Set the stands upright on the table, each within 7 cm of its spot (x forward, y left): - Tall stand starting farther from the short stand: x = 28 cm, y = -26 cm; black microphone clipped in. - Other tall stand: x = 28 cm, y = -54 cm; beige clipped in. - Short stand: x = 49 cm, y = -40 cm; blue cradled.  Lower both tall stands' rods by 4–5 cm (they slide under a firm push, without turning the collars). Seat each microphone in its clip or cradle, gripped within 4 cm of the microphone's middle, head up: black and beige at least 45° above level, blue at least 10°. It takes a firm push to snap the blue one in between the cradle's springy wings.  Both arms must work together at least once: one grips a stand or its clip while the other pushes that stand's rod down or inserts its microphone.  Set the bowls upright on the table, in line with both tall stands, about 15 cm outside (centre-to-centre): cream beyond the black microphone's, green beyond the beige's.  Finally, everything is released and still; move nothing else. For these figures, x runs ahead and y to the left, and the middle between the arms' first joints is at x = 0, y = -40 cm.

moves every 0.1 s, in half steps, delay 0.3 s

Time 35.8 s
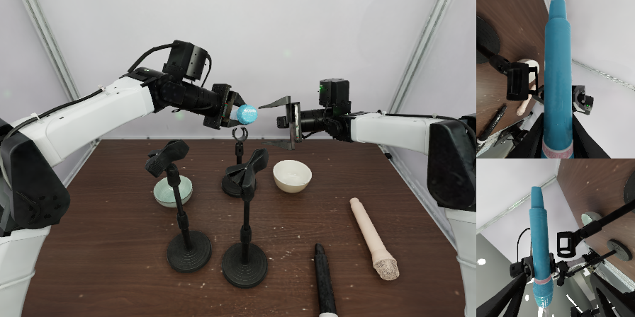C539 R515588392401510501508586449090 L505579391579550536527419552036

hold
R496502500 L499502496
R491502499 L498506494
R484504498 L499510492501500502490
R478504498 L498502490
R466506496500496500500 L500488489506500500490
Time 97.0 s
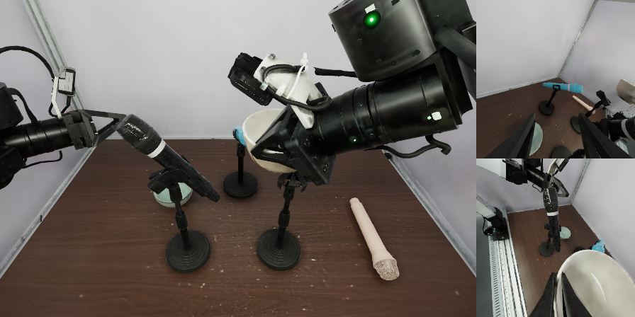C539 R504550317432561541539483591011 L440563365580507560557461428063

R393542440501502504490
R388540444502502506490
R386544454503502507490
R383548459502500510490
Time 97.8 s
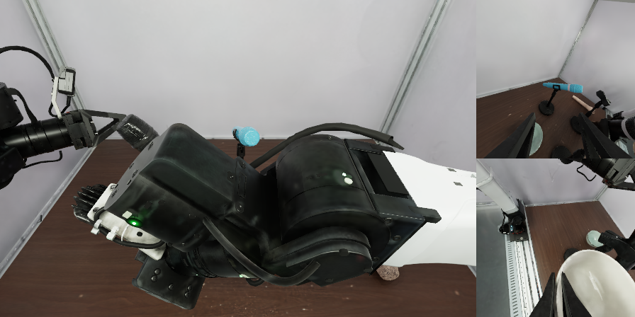C539 R469574295434568532528483594011 L440563365580507560557461428063

R391566534502492512490
R397564549502488512490
R405562575505486513490
R415558595506486515490
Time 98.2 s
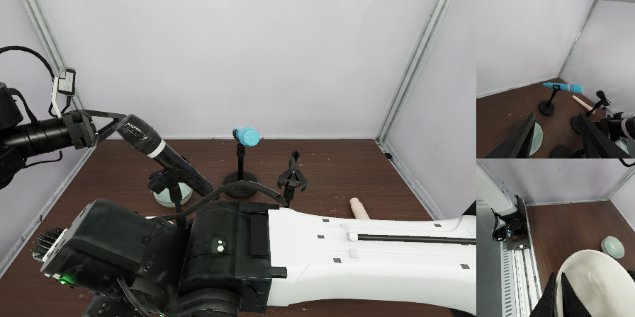C539 R452590294433568530526484595011 L440563365580507560557461428063

R426556602508484514490
R434552601508482514490
R443546586508482514490
R453542572506482515490
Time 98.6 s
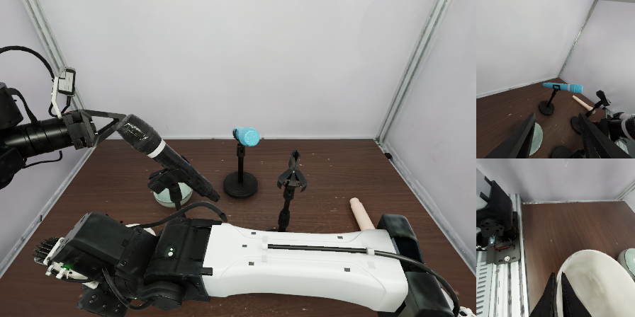C539 R439607304431567527522484596011 L440563365580507560557461428063

R467538547505486513490
R473530530504488511490
R477518513504490511490
R482518505504492509490
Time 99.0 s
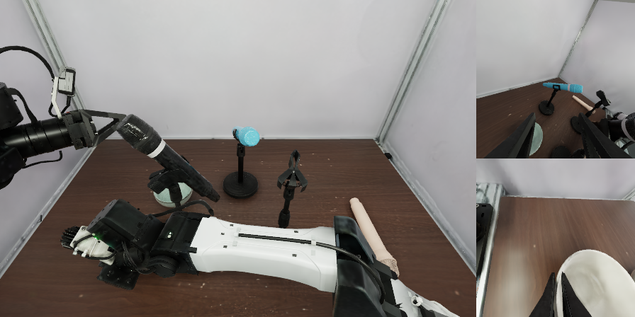C539 R433622319428566524517484597011 L440563365580507560557461428063

R489518500503494507490
R492518497502496506490
R496506500
hold
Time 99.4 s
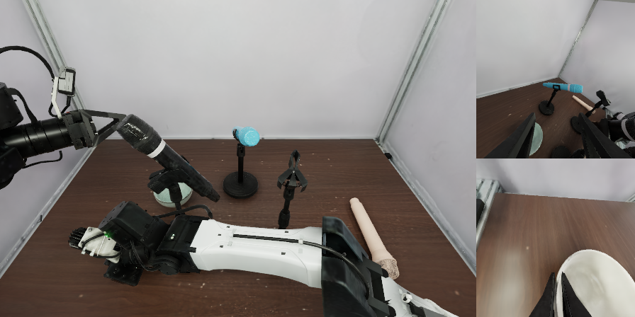C539 R430627322425563522514483598011 L440563365580507560557461428063

R504502499
R506502498
R507502497
R507502497
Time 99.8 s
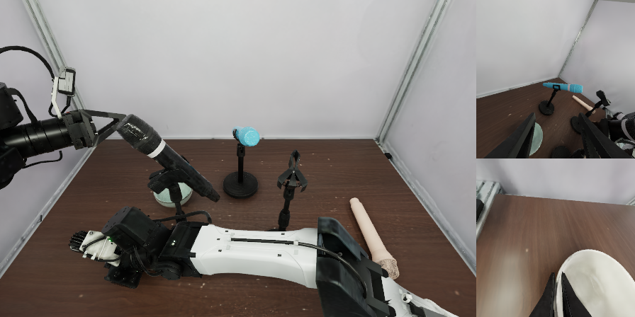C539 R429629322423560522514483597011 L440563365580507560557461428063

R507502497
R507502497
R507504497
R507502497
R506502498
R506502498
R506502498
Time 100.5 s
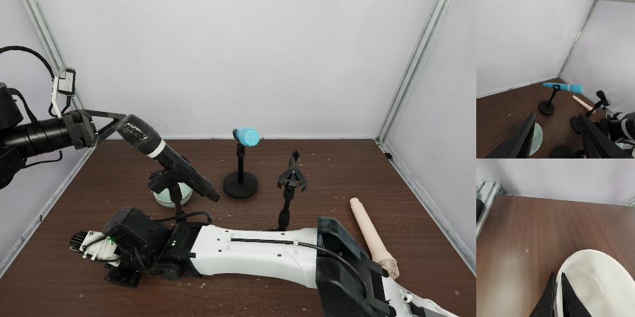C539 R429629322422559522514482597011 L440563365580507560557461428063

R502502499
R497502499499496496490
R491500499499494498490
R485500499499492498490
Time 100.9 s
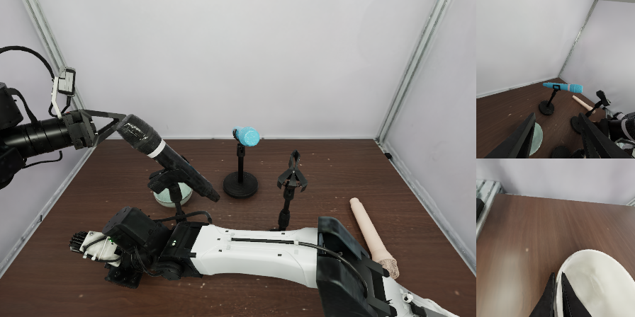C539 R429629322423560522513482597011 L440563365580507560557461428063

R477498502501492504490
R472500506503492507490
R478500509504494509490
R479500508504496509490
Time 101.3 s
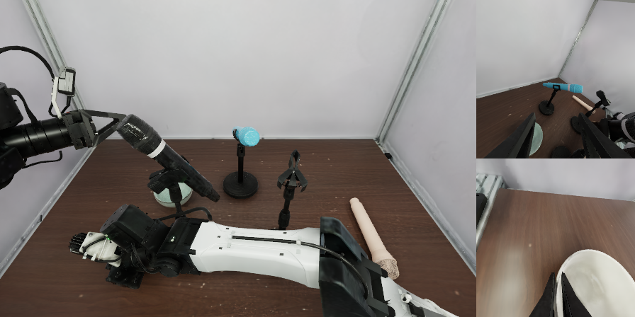C539 R430629321426564519511484598011 L440563365580507560557461428063

R480500510504498509490
R480500510504498509490
R480500510504498509490
R480500510504498509490
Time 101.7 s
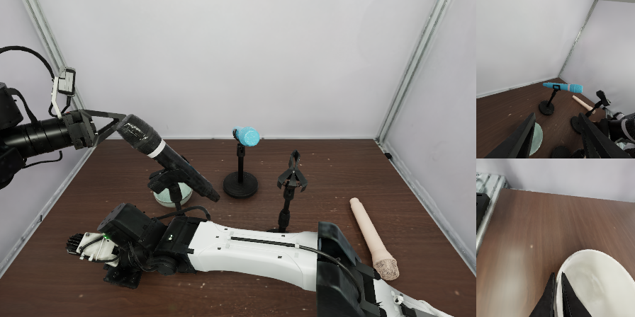C539 R429629320426565517509484598011 L440563365580507560557461428063

R482500509504498509490
R488500509503500507490
R492500507
R496500506
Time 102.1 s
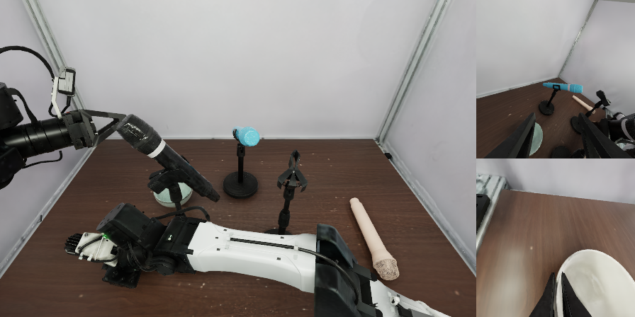C539 R428629321425563517508484598011 L440563365580507560557461428063

R497500503
hold
hold
hold
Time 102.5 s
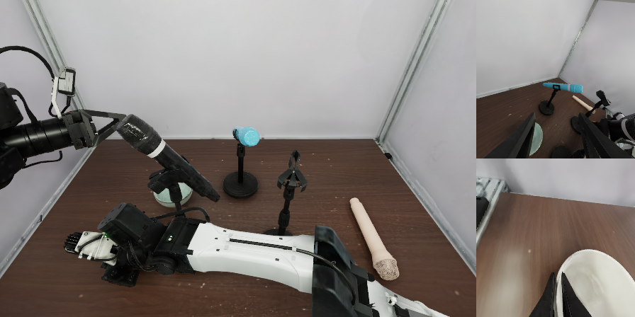C539 R427629321423562517508483598011 L440563365580507560557461428063

hold
hold
hold
R504502499
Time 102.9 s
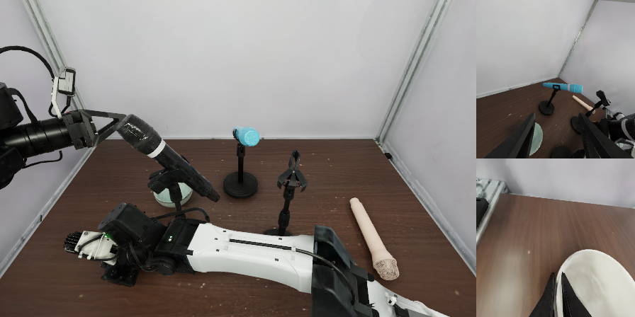C539 R426629322422561517508483598011 L440563365580507560557461428063

R504502499
R503502497
R503502497499500498530
R503500497499500498530
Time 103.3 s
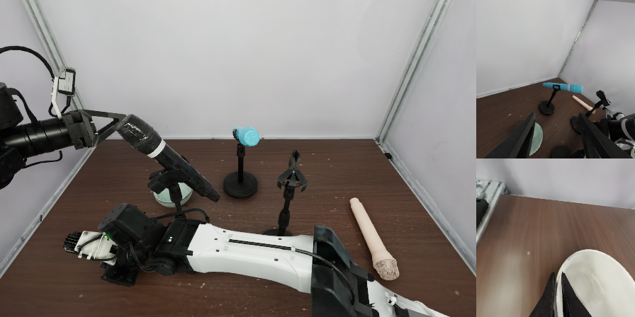C539 R426629322422560517508482598011 L440563365580507560557461428063

R505500496499500498526
R503498497
R503494497
R501486497
R506470493
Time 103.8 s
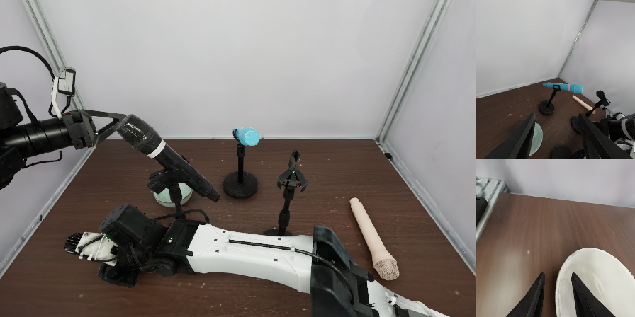C539 R427630322423561517508483598039 L440563365580507560557461428063

R511456489
R522424479500502500500 L507520506500500506500
R531394469501504502500 L514540509501500515500
R549372455500512500500 L527578515501498530491
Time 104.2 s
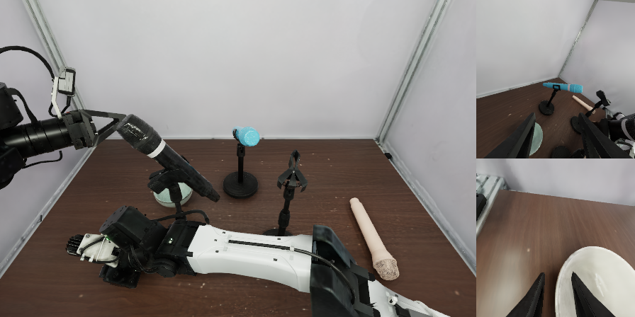C539 R427631321423562517508483598039 L440563365580507560557461428063

R564358437502518499500 L536616520499496541491
R581358432501524497500 L541650523498496555487
R595370435501530497500 L540668521497494563492
R612388463500534496500 L537672518498494572490
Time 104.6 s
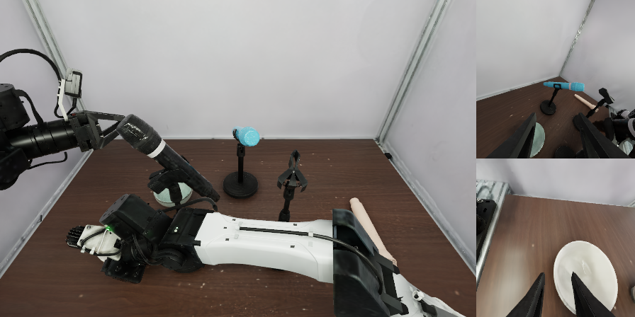C539 R434620319425564519510483598039 L443566366580510559559467426058

R624404488500536494500 L537670513499496575494
R631412512500536494500 L535664508500496577494
R635416523498536494500 L535658502501498579500
R637420533498534494500 L529640493503498574500
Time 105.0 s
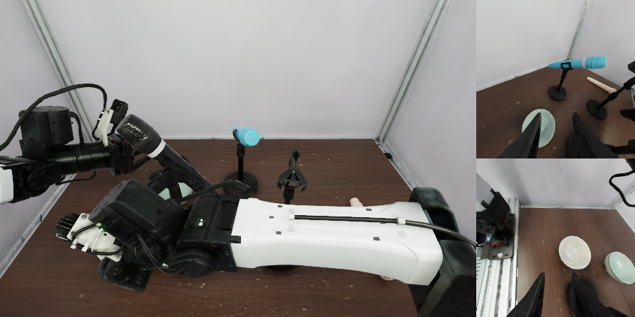C539 R447597309427563527520482596039 L451587368574531559566482427044

R637424544499534496500 L524620491503498569500
R637434561499532496500 L513588491505496556500
R638444580500534496500 L506568493505496545500
R634454592500532494500 L496540500503496531500
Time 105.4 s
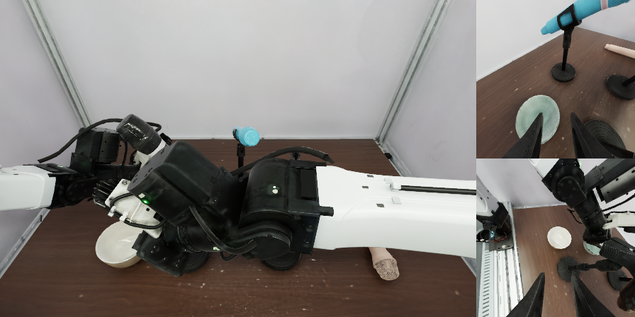C539 R467581310431563536533482593039 L461608367561554558567505426040

R629460596498532494500 L491522504503496520500
R626468597498528494500 L489514504501498513500
R625472595498526494500 L493510505499500509500
R621476591499522496500 L496510501498502507500
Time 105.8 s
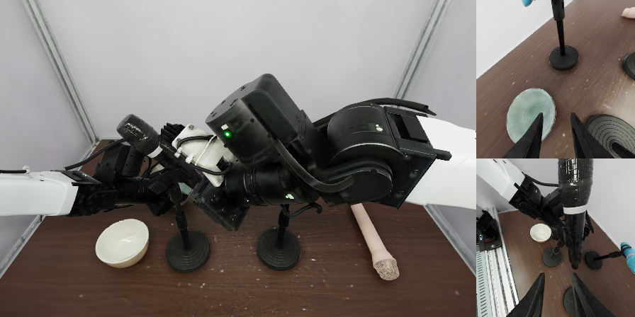C539 R487568322436561547547483587039 L463617365549564559565519426040

R616478590499520496500 L498508501498502505500
R614484589499518496500 L498506501
R613490592497518497500
R616498588496516495500 L501496504
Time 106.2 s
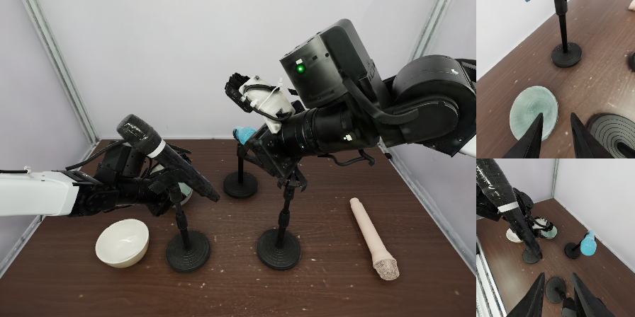C539 R508560338443559557561484577039 L462618365546565560565522427040

R617502586496516495500 L502494506
R612504579497514497500 L502492506
R607506572497512497500 L501496504
R585510559495508498500
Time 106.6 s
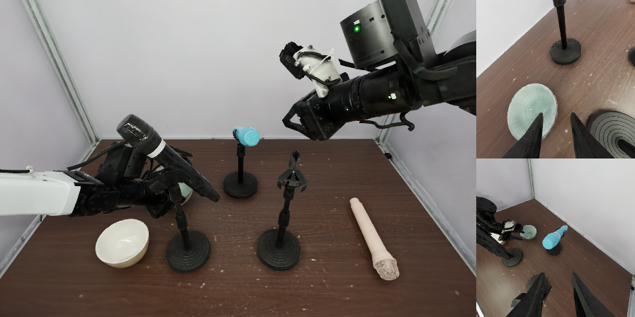C539 R528555354452558566572484567039 L462620365545567559564522426040

R566514549495504498500
R532516528
R507514512497494497500
R491514505497492497500
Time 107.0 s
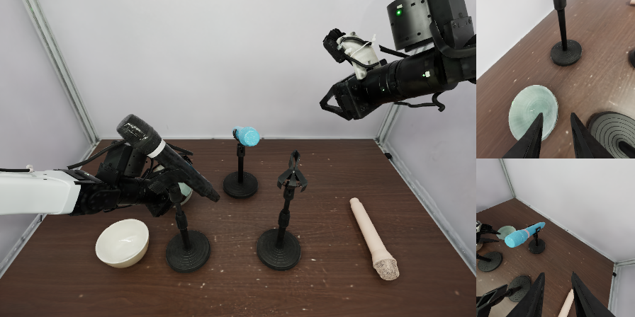C539 R547554366460557571580484558039 L462619365546566559564522426040

R489514504497494497500
R491514504495494498500
R491514504495496498500
R491514505
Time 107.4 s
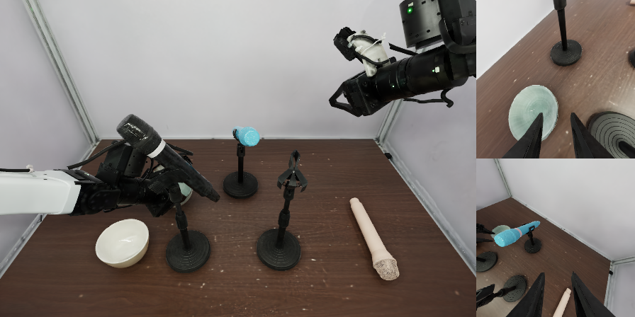C539 R551554369460558571580484557039 L462619365546566559564522426040

R493512505
R494510507
R498504505
R499496503
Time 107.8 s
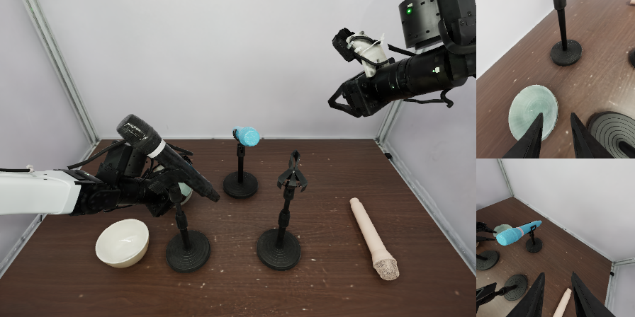C539 R551554368459558570579485559039 L462619365546566559564522426040

R500490500
R500486500
R500492500
R500494500
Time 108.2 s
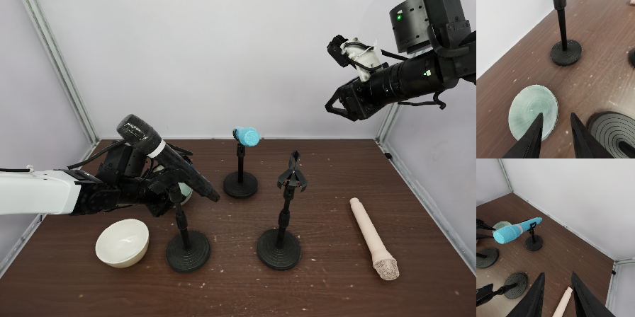C539 R550557369460561569579485560039 L462619365546566559564522426040

hold
hold
L505508507
L508518516
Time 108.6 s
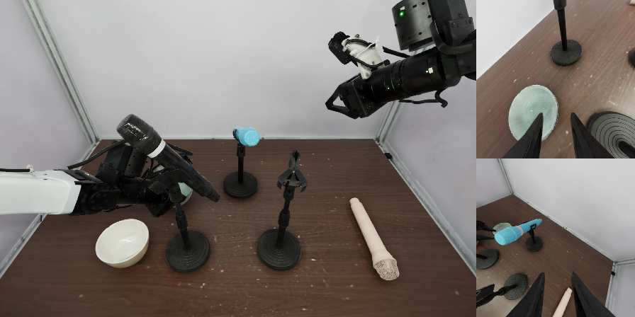C539 R550556369459560569579485559039 L462619365546566559564522426040

L514536525
L516544530
L516538530
L513528529
L511512524507500495500
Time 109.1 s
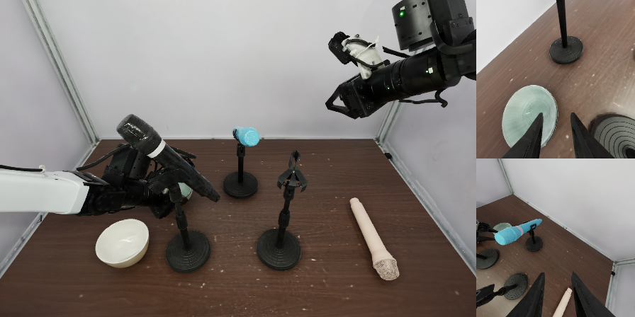C539 R550556369459560569579485559039 L463624367545568558563521426040

L508502521507500495500
L506494515507500497495
L502492512506500498495
L501492508504500499493
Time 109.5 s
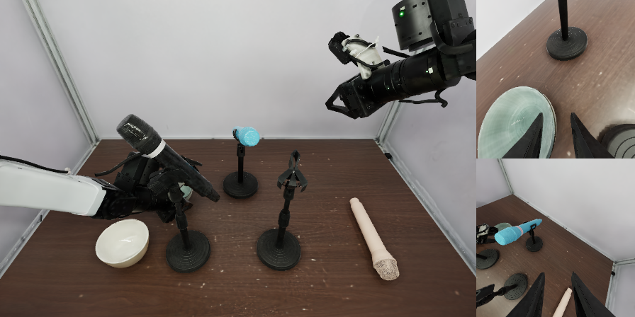C539 R550556369459560569579485559039 L465631370545568557563521425040

L498494507
L498496505502500499493
L498496505502500499495
L498498505500500500493
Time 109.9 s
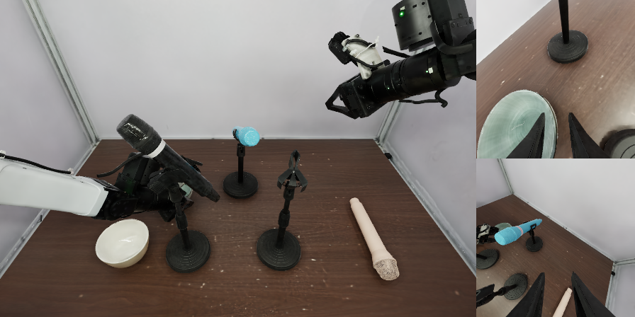C539 R550556369459560569579485559039 L466631371546567559563522426034

L498498505500500500495
L497500503500500500473
L496502501501500502475
L497504499499500503487
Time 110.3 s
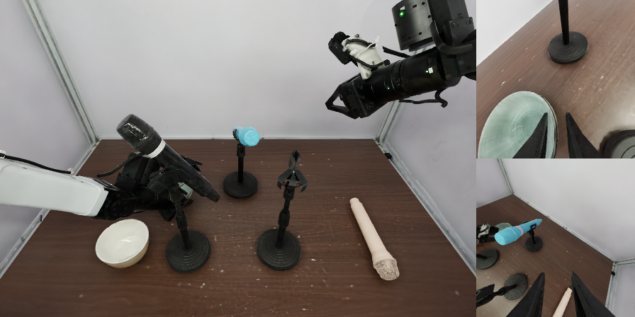C539 R550556369459560569579485559039 L466630371546566559563522426026

L499504496499500503492
L499504496498500501492
L499504496498500501492
L499488496
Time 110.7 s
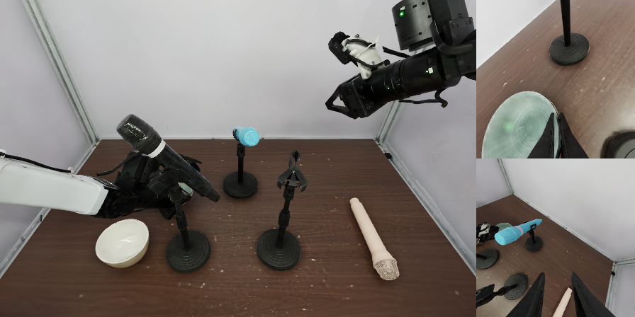C539 R550556369459560569579485559039 L466630372547566559563522426009

L499474498
L499460498
L499446498
L499432496
L499418498
L501420504509500495492
L506426510512500493492
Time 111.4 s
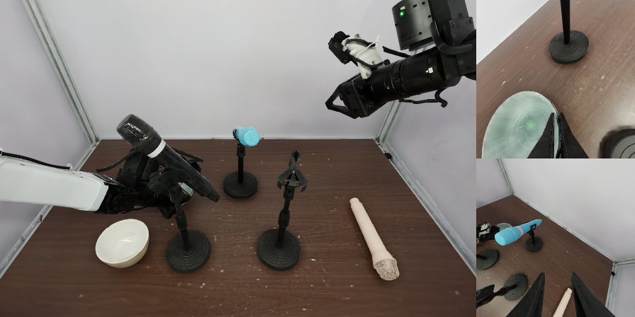C539 R550556369459560569579485559039 L465630371545569557563521425009

L506440510512500493492
L505450509512500493492
L506448510512498493492
L507446512514500492492
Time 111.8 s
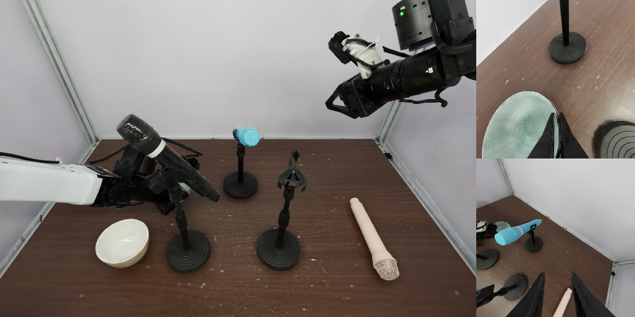C539 R550556369459560569579485559039 L465626370544571555563520425009

L507448512514500492492
L506458510510500494492
L505476509507500497492
L504494505
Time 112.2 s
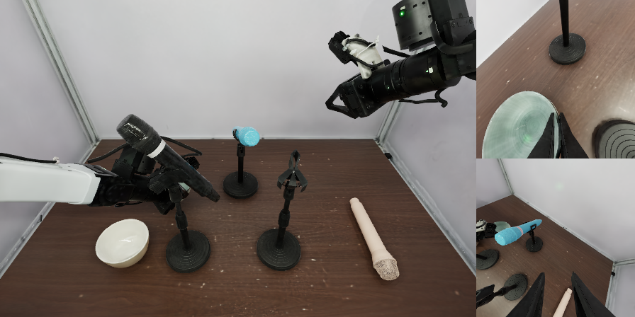C539 R550555369459560569579485559039 L465624370545570556563520425009

L501504502
L501506502
L501506502
L501506502
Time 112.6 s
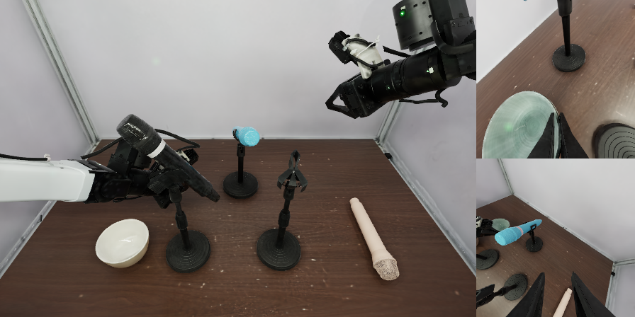C539 R550555369459560569579485559039 L465619371546567559563522426009

L501504502
L501506502
L500506500
L502506499
L500508500
L499508498
L499508498
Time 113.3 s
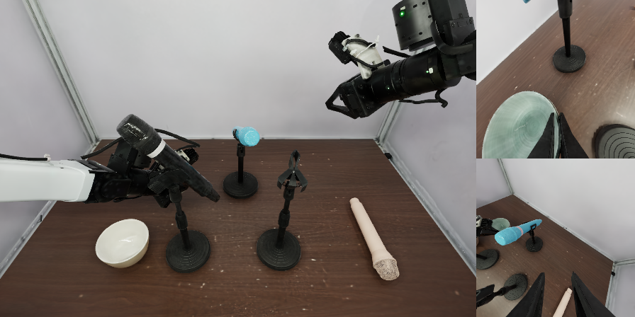C539 R550556369459560569579485559039 L465618371546566559563522426009

L501488508498504501492
L501468519497508499492
L500432532496514500492
L498406539494520500492
L500392534492526501492
L503398520486530503492
L515412499482532505492
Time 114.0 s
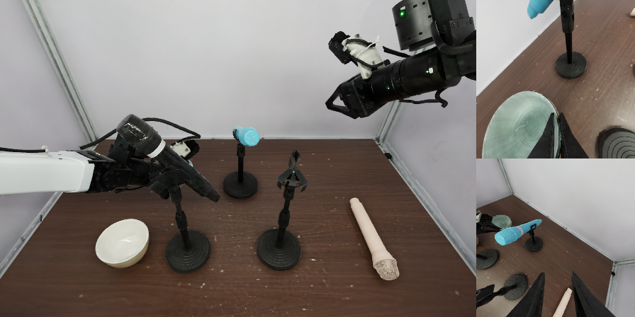C539 R550556369459560569579485559039 L467611376549564560561523425009

L522424485479530506492
L532432471477528507492
L539430463479526506492
L551430450481524505492
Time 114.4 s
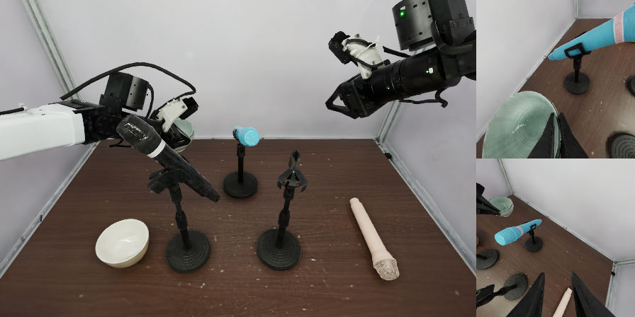C539 R550556369459560569579485559039 L469588385556560557554527420009

L560432440482524505492
L576436424482524503492
L581440415482524503492
L582448402482520505492
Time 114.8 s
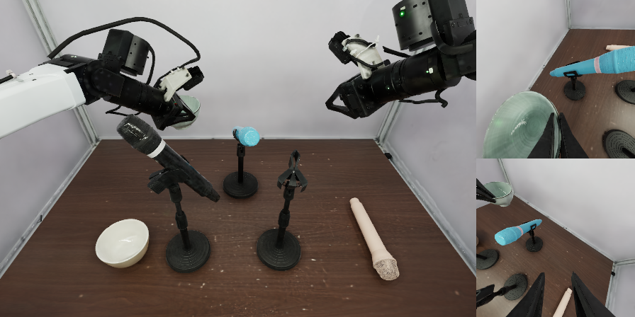C539 R550556369459560569579485559039 L474572386560561552547527416009

L583454393482516505492
L580464379483512506492
L577472372483508506492
L569486368483504506492
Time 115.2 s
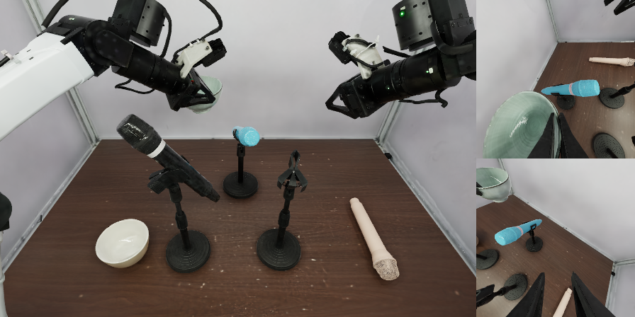C539 R550556369459560569579485559039 L489557377567559546536528411009

L567496367482502509492
L565506368484500508492
L562504367486500508492
L561516369487498509492
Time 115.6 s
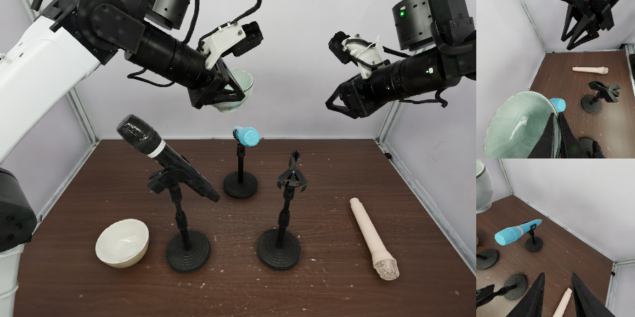C539 R550556369459560569579485559039 L504548358571558539528528408009

L560518372488498509492
L565522379491496505492
L569540383492496507492
L574554392492496507492
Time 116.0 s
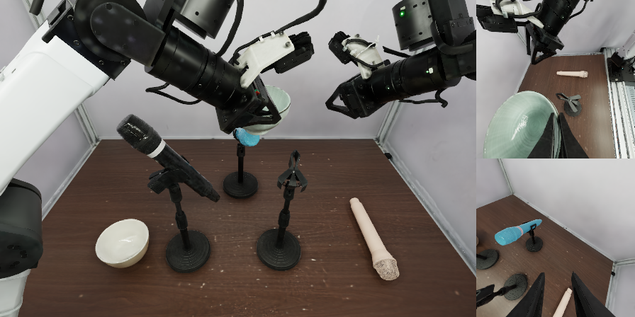C539 R550556369459560569579485559039 L518546335573560533521526406009

L583562399494496507492
L592568417496494501492
L599576429497494499492
L600592453498492501492
